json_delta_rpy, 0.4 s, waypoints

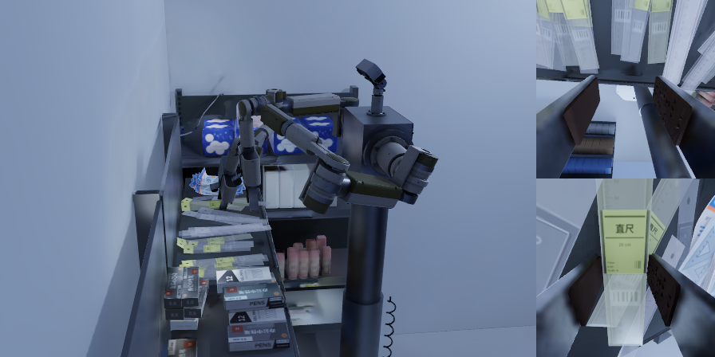R 539 -71 29, 16 -46 -87, 9 -87 48, 40. L 450 243 153, -7 -3 -100, 8 -100 2, 50. Camera 566 1774 793, -10 -93 -34, -99 11 0

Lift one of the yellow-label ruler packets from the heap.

{"right": {"position": {"x": -6.2, "y": -22.6, "z": 4.6}, "rotation": {"roll": -2.0, "pitch": 0.0, "yaw": 0.0}, "grip": 0.43}, "left": {"position": {"x": -0.7, "y": -2.1, "z": -2.5}, "rotation": {"roll": -0.1, "pitch": 0.1, "yaw": -0.3}, "grip": 0.58}}
